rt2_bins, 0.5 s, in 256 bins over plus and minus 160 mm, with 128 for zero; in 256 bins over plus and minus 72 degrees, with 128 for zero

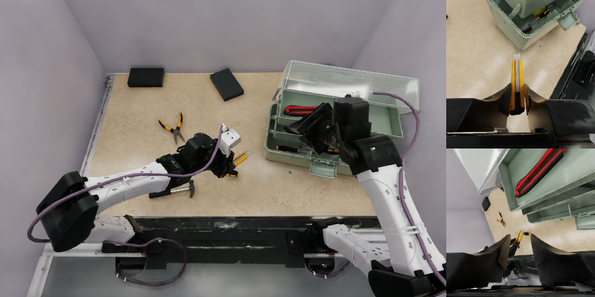R 270 -213 272, 74 18 -65, -40 -67 -63, 46. L 238 -15 126, 45 -73 -52, -79 -59 15, 31. Camera -109 12 864, 48 0 -88, 0 -100 0

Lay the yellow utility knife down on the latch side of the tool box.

0 128 128 128 128 128 128 127 90 78 74 127 129 105 255
